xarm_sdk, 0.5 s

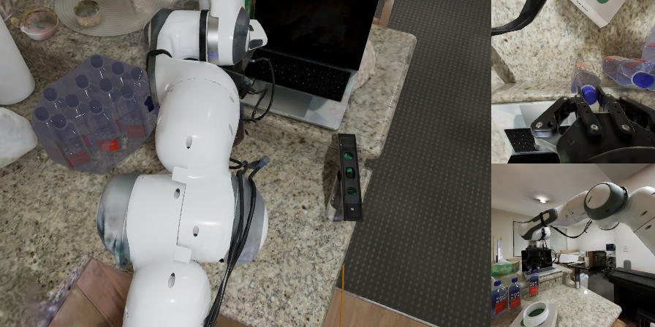R 709 129 195, 2 -1 -100, 14 99 0, 30. Camera -10 -130 1034, 54 16 -83, 29 -96 0
arm.set_servo_cartesian([709.2, 129.4, 195.3, -179.8, 1.2, 172.0])
arm.set_gripper_position(293)

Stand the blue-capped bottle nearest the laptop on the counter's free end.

arm.set_servo_cartesian([674.2, 43.4, 200.5, -179.9, -0.1, 173.8])
arm.set_gripper_position(0)
